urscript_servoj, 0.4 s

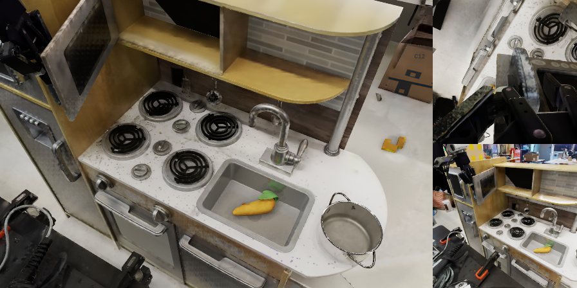R joints 50 9 -25 -128 -20 137 95, 521 186 410, 15 -23 -96, 83 56 0, 38. Camera 220 -361 832, 56 34 -76, 52 -85 0
servoj([0.8672, 0.1630, -0.4409, -2.2262, -0.3443, 2.3926, 1.6659])
rq_move(146)

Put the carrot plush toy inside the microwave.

servoj([0.8806, 0.1099, -0.4340, -2.2155, -0.3510, 2.3312, 1.6767])
